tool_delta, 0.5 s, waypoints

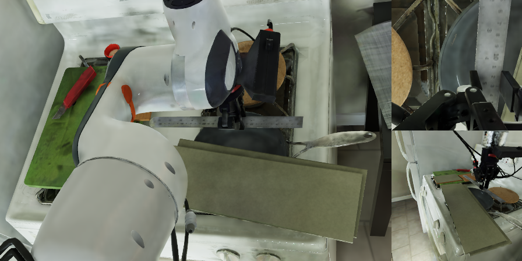R -133 765 459, 1 100 -2, -17 -2 -99, 26. Camera 901, -24 84 49, 96 28 0

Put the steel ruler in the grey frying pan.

R565495492503497497474
